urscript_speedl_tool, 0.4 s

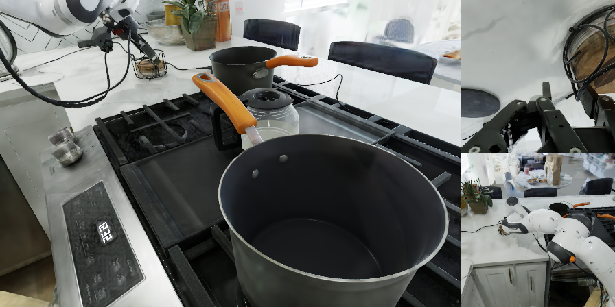R -275 258 1015, 42 84 34, -53 -8 85, 33. Camera 333, -3 54 84, 100 5 0

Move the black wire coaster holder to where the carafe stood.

speedl(in_tool([0.000, 0.001, 0.001, 0.00, -0.01, 0.00]), a=5)
rq_move(254)
